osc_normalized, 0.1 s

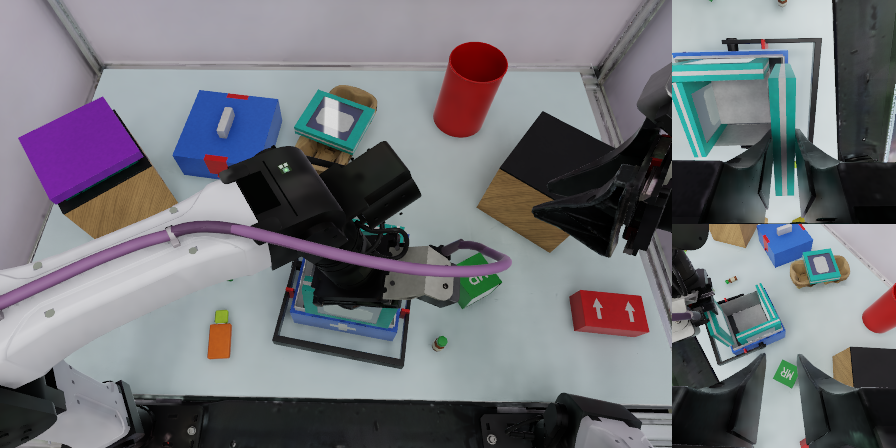R 223 -214 335, 52 76 -38, 83 -56 0, 34. L 163 -15 184, -9 -39 -91, -99 17 3, 20. Camera 0 -2 707, 45 2 -89, 2 -100 -1

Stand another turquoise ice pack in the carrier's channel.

[0.000, 0.000, 0.000, 0.000, 0.000, 0.000, 0.23, 0.003, 0.001, -0.001, 0.000, 0.000, 0.000, 1.00]
